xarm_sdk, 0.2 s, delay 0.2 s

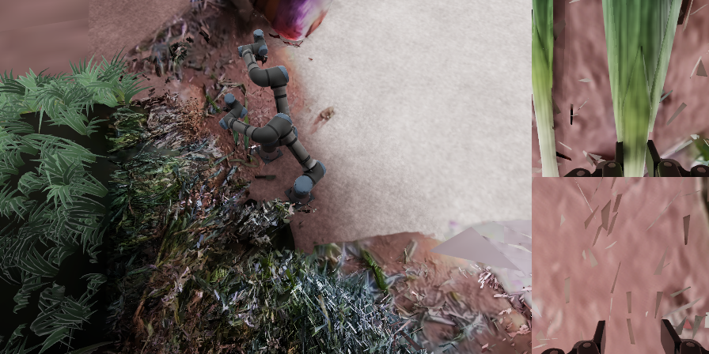R -351 -933 152, 0 1 -100, 84 -54 0, 51. L 68 -670 103, -13 -32 -94, 93 -37 0, 22. Camera 555 643 1993, -20 -33 -92, -85 52 0
right.set_servo_cartesian([-351.4, -932.8, 151.7, -179.9, -0.5, 57.2])
right.set_gripper_position(498)
left.set_servo_cartesian([68.5, -670.1, 102.8, -179.8, 20.0, 68.5])
left.set_gripper_position(218)

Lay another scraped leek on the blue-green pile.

right.set_gripper_position(495)
left.set_servo_cartesian([111.5, -523.8, 200.7, -179.7, 16.0, 69.0])
left.set_gripper_position(0)
